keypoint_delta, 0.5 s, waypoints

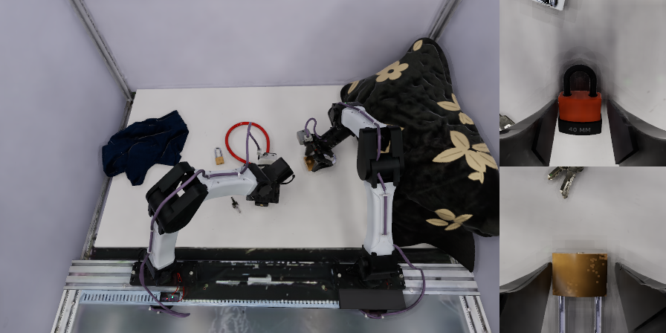R 183 945 562, -68 71 -20, -25 4 97, 70. L 7 947 425, 3 90 44, 99 2 -12, 53. Camera 965, -4 87 50, 100 4 0

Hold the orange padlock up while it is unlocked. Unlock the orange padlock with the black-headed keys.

R500441494506500490509513498 L502491504501497508492496505
